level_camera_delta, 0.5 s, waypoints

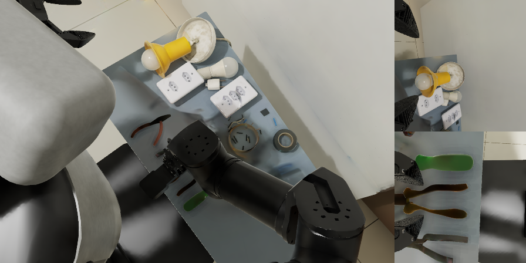R -2 959 195, 6 100 2, -66 3 75, 51. L -250 727 506, 73 59 33, 42 0 -91, 92. Camera 971, 0 95 30, 100 0 0

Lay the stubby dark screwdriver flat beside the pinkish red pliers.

R503470497500503500501
